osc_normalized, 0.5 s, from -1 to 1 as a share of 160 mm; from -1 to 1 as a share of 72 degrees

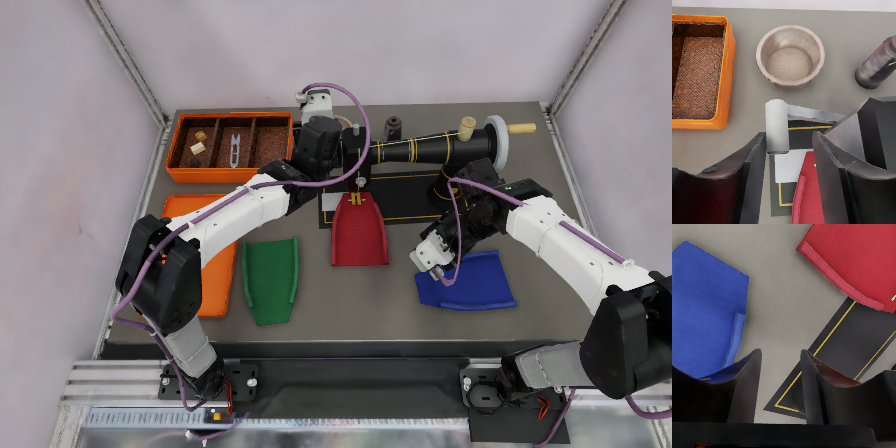R 269 -164 113, 2 49 -87, 71 61 36, 33. L 460 78 201, 92 0 -40, 3 -100 6, 38. Camera -100 10 858, 49 4 -87, 2 -100 -4

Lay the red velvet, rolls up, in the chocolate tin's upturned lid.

[0.000, 0.000, -0.002, 0.000, 0.000, 0.000, 0.31, -0.364, -0.097, -0.426, -0.022, 0.110, -0.086, 0.32]
